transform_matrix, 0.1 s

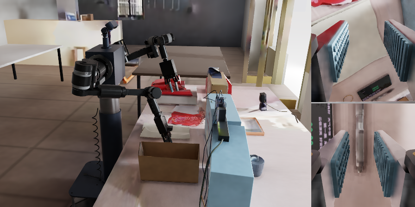R 458 -395 64, 37 0 -93, 0 -100 -1, 22. L 454 49 269, 31 -14 -94, 89 -31 34, 33. Camera 522 -1835 852, -10 93 -34, 99 11 0
right matrix: 0.927 -0.002 0.374 0.458 -0.004 -1.000 0.004 -0.395 0.374 -0.006 -0.927 0.064; gripper: 0.022
left matrix: 0.337 0.889 0.312 0.454 0.941 -0.306 -0.143 0.049 -0.032 0.342 -0.939 0.269; gripper: 0.033

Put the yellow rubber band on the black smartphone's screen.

right matrix: 0.928 -0.003 0.373 0.458 -0.005 -1.000 0.004 -0.395 0.373 -0.005 -0.928 0.064; gripper: 0.025
left matrix: 0.343 0.887 0.310 0.453 0.939 -0.312 -0.147 0.046 -0.033 0.341 -0.939 0.267; gripper: 0.034
